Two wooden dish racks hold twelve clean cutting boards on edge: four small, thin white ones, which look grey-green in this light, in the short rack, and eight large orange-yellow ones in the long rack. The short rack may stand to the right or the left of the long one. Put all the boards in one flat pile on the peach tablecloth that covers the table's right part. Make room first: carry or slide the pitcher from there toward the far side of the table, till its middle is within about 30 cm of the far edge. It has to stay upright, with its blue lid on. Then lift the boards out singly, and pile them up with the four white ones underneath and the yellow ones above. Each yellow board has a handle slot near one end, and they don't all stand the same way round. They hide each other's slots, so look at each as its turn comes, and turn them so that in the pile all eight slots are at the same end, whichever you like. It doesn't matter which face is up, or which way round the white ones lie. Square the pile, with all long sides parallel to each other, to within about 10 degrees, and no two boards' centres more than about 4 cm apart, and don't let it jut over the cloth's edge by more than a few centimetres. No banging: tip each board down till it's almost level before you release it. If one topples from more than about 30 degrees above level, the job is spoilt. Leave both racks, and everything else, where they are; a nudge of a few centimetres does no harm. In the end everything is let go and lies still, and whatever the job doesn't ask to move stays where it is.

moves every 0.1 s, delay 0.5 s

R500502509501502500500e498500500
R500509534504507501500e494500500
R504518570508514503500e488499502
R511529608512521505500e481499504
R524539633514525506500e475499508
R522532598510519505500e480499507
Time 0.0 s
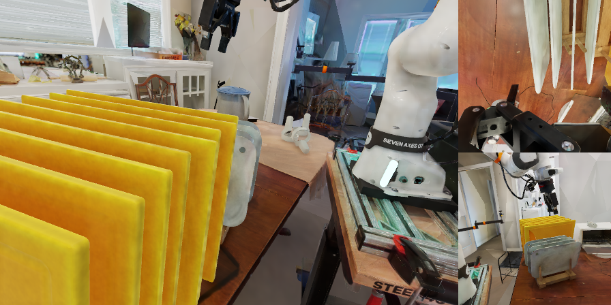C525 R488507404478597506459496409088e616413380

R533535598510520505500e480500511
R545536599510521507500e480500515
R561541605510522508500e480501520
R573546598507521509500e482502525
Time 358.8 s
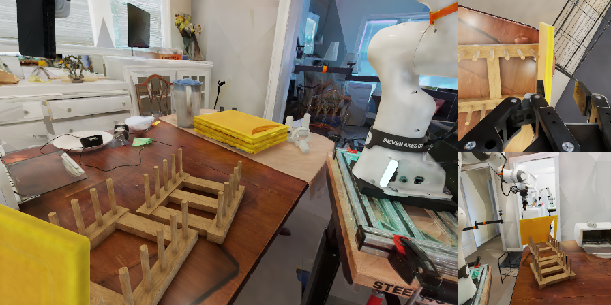C525 R466506282493598480469479407038e569427362

R460515507501497497500
R459519507500497497500
R459523507500497497500
R463524506500497497500
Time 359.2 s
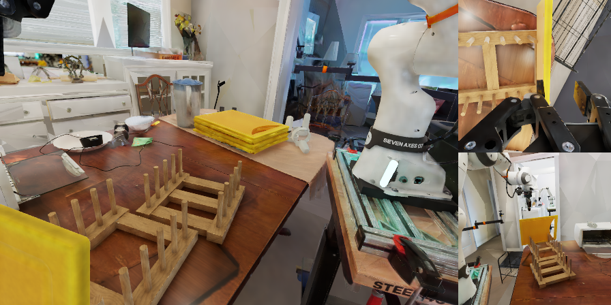C525 R453510284491598480467478408038e562434359

R471532502500497498500
R478538498500497498500
R486536497500497498500
R490538494500497498500
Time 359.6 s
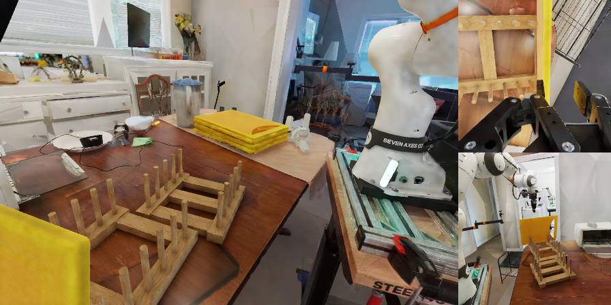C525 R443515285491598481466479408038e554442357

R492540492499497499500
R493537491499497500500
R495533492499497500500
R496523494499497500500
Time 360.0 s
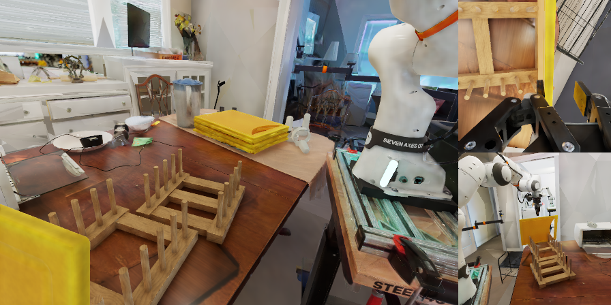C525 R435525286492598482466480408038e547452354

R496514496498497500500
R496505498
R496500500
R497498500498498500462
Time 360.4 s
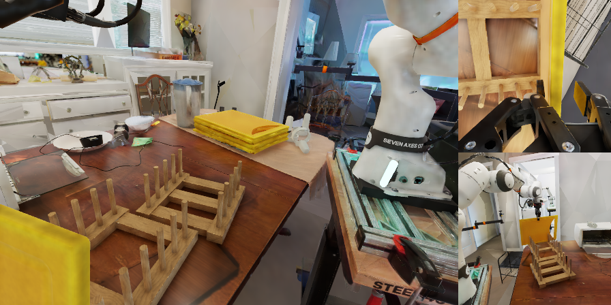C525 R434538284494598482466481408038e544459352

R497499500498498500462
R498500501499498500464
R498500501499498500475
R498500500499499500485
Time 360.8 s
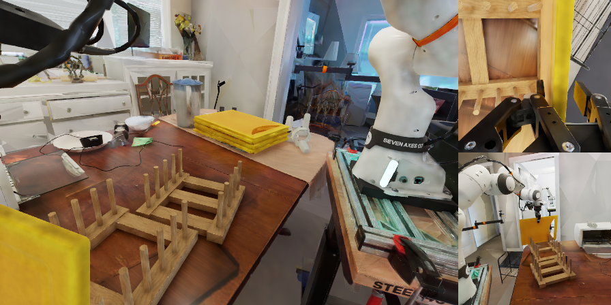C525 R434542283493598482467481408038e543462351

R498500500499499500488
R498500500499499500488
R498500500499499500488
hold
